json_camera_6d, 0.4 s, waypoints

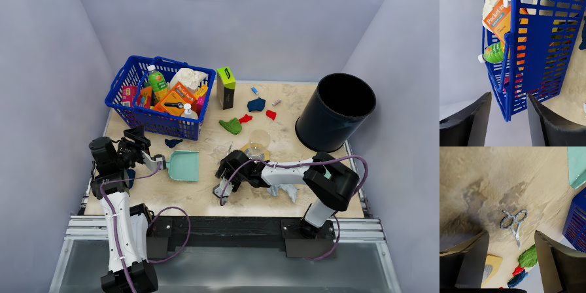R 31 85 1019, -52 9 85, -69 -63 -35, 59. L -264 -43 831, 46 -56 69, -6 76 65, 45. Camera 961, 2 -48 -87
{"right": {"position": [0.031, 0.085, 1.019], "rotation": [-0.503, 0.771, -0.390, -0.693, -0.629, -0.351], "gripper": 0.059}, "left": {"position": [-0.264, -0.043, 0.831], "rotation": [0.887, 0.339, -0.314, -0.058, 0.756, 0.652], "gripper": 0.045}}

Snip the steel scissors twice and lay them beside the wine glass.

{"right": {"position": [0.037, 0.071, 0.974], "rotation": [-0.492, 0.779, -0.388, -0.689, -0.621, -0.374], "gripper": 0.060}, "left": {"position": [-0.264, -0.042, 0.832], "rotation": [0.887, 0.339, -0.314, -0.058, 0.756, 0.652], "gripper": 0.045}}
